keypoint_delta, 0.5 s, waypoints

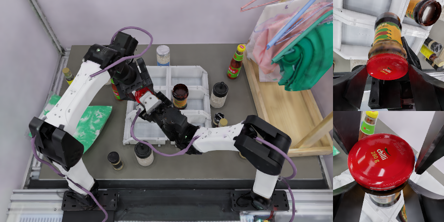R -80 779 493, -58 6 82, 74 -39 55, 57. L -100 725 486, 25 92 31, 90 -34 28, 66. Camera 969, -2 87 49, 100 2 0

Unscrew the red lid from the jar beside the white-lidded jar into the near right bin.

R500498501533479526474512480 L496499497438512513566488481
